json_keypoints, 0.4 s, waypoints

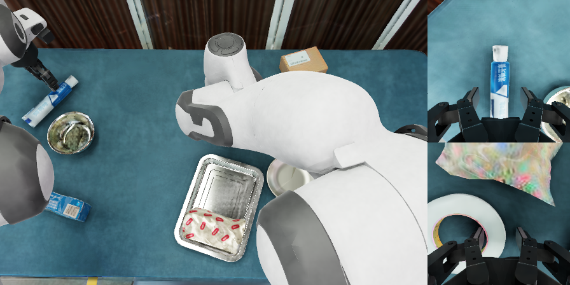R 587 -35 19, -2 0 -100, -100 -4 2, 46. L 682 456 91, 0 1 -100, -60 -80 0, 58. Camera 198 -21 831, 37 1 -93, 0 -100 -1
{"right": {"points": [589.5, -35.3, 138.5, 620.2, -33.8, 17.9, 554.1, -36.1, 19.2]}, "left": {"points": [682.6, 455.4, 210.6, 658.6, 425.0, 90.5, 705.9, 487.3, 90.7]}}

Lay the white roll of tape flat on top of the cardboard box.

{"right": {"points": [596.2, -32.7, 139.8, 608.4, -31.8, 19.7, 582.3, -32.7, 19.9]}, "left": {"points": [682.6, 455.4, 210.6, 658.6, 425.0, 90.5, 705.8, 487.2, 90.7]}}
